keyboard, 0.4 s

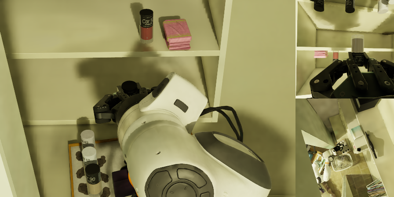R -36 491 621, -20 32 92, -98 2 -22, 27. Camera 1504, -1 63 77, 100 1 0

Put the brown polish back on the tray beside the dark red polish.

> d4 f53 w1 e1 x26
